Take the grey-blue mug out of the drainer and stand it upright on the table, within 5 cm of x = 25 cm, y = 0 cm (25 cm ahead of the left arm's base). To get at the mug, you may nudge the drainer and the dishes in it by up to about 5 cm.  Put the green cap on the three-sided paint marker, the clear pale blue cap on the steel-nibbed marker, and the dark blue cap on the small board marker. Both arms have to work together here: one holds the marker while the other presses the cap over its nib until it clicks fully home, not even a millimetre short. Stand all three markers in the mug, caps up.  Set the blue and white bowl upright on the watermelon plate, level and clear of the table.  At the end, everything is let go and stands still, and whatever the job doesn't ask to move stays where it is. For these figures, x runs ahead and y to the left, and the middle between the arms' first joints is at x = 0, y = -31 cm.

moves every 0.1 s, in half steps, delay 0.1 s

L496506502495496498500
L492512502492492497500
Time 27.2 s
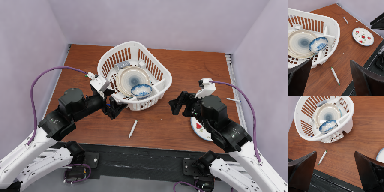C561 R537658332467541585591538517088 L476653334575522563566485426087

L482526504480484494500
L470536507471476489500
L463544510463468486492
L457548511459464483492
L458546510457462482491
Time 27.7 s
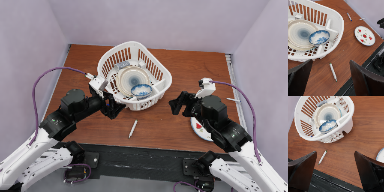C561 R537658332467541585591538517088 L472661335568530567573472438080

L460548509457462482500
L460548509457462482494
L459550508457462482500
L458552508457460482493
L459552508457462482500
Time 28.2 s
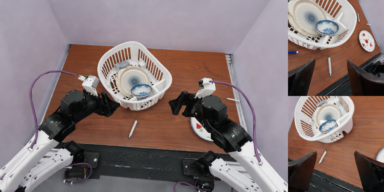C561 R537658332467541585591538517088 L464670336555542572580451467071

L460552505459462482493
L460552505459462482500
L464552503459462482494
L466552502459464482500
L469552503459464482494
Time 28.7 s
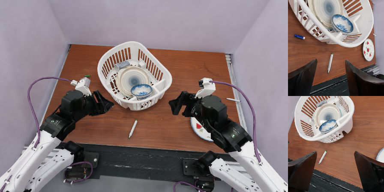C561 R537658332467541585591538517088 L457678338543553573580440496063

L470556503457464482500
L472554502457464482494
L474552501459466482500
L475550503460464481494
L477550502460464479500
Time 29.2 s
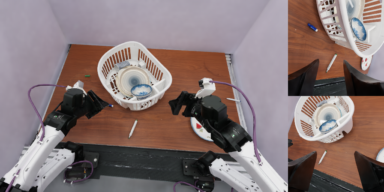C561 R537658332467541585591538517088 L450689340532568567572437530055

L482548504460464479493
L483548506460464479500
L484546509461464478494
L485546511461464478500
L489546514462464480494
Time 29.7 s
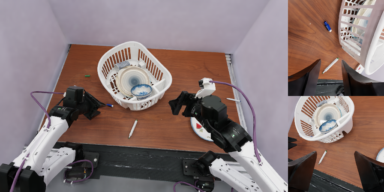C561 R537658332467541585591538517088 L445700342524582552554444563045

L492542517464464479500
L496538524465464481494
L495530533467462480500
L499522542469460481494
L503512554472460482500
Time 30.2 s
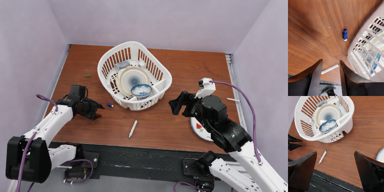C561 R537658332467541585591538517088 L443712344521592533534462586037

L507508558475462485494
L508508556476466487500
L506504548479470488500
L508500541482474490500
L507496534485478491500
